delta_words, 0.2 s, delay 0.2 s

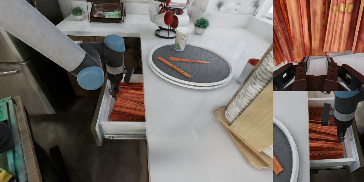R -96 500 513, -7 100 6, -20 4 -98, 35. Camera 407, 2 69 73, 100 -3 0

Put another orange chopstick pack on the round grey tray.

R left 4 down 10 tipaway 0 open 1
